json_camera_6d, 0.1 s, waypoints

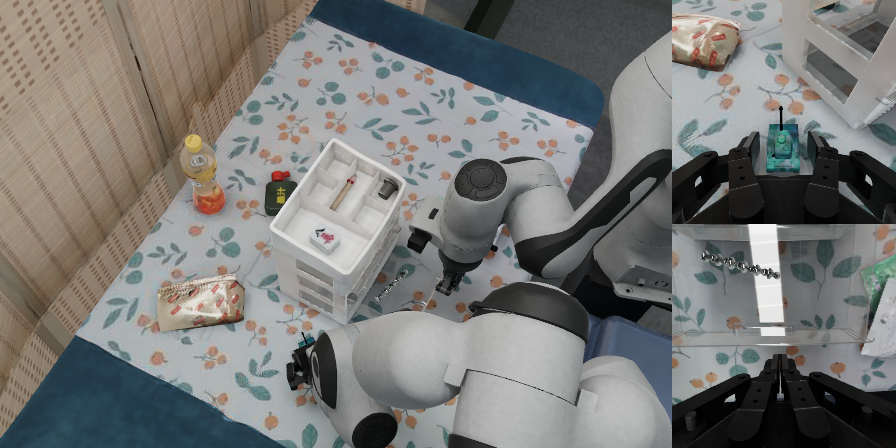R 206 101 1324, 1 50 87, 49 -76 43, 1. L -43 233 1368, -30 -20 93, 90 -37 21, 46. Camera 1327, 0 -50 -87
{"right": {"position": [0.206, 0.101, 1.324], "rotation": [-0.869, -0.423, 0.256, 0.495, -0.757, 0.427], "gripper": 0.001}, "left": {"position": [-0.043, 0.233, 1.368], "rotation": [-0.304, -0.907, -0.290, 0.903, -0.372, 0.214], "gripper": 0.046}}

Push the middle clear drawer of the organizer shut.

{"right": {"position": [0.146, 0.080, 1.348], "rotation": [-0.857, -0.516, 0.012, 0.486, -0.798, 0.358], "gripper": 0.000}, "left": {"position": [-0.038, 0.232, 1.357], "rotation": [-0.299, -0.909, -0.290, 0.906, -0.366, 0.211], "gripper": 0.050}}
